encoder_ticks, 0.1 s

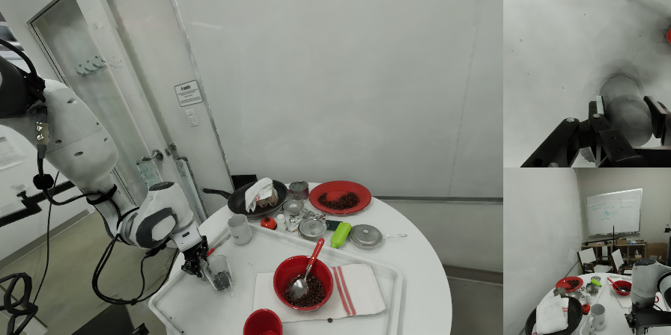R joints 18 29 0 -144 1 173 76, 424 141 51, 1 0 -100, 85 53 1, 38. Camera 295 -426 597, 57 72 -39, 69 -68 -24
2257,2374,2051,409,2056,4015,2914,38

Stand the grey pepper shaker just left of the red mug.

2271,2291,2049,373,2061,3960,2925,0
